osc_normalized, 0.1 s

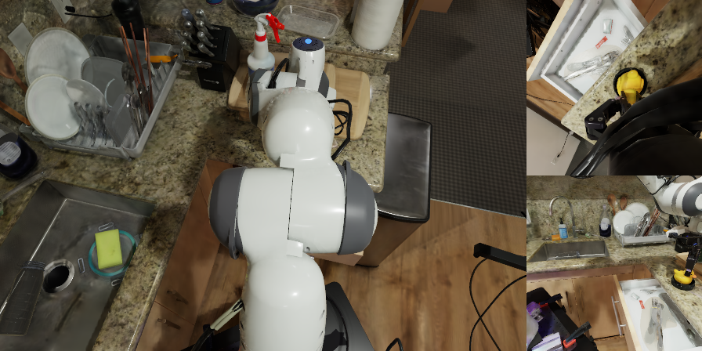R 583 -331 231, -2 0 -100, 99 13 -2, 26. Camera 48 -5 1073, 47 -18 -87, -38 -92 -1

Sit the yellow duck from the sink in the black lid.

[0.000, -0.001, -0.011, 0.000, 0.000, 0.000, 1.00]
